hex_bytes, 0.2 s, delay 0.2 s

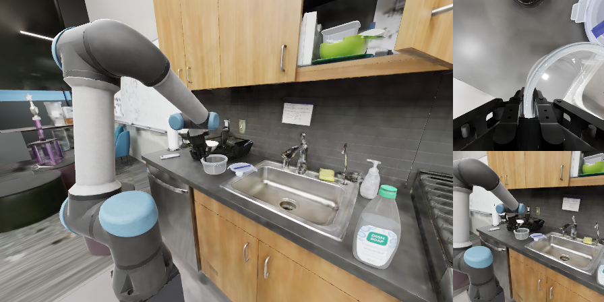R -139 337 874, 16 99 -3, 97 -17 -16, 9. Camera 568, -1 31 95, 100 3 0

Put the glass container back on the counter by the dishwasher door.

84B6998C68067ED885FF5
